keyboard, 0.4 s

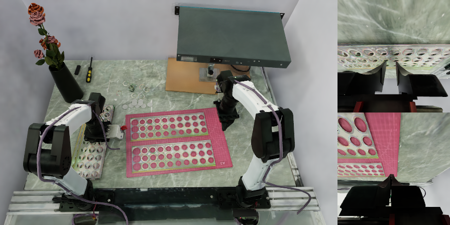R 249 864 456, 1 100 -2, 99 0 11, 0. L -314 921 425, -1 100 -1, -5 -1 -100, 29. Camera 949, 1 85 52, 100 -1 0

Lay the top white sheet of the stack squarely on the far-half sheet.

L> d1 f4 w1 x1
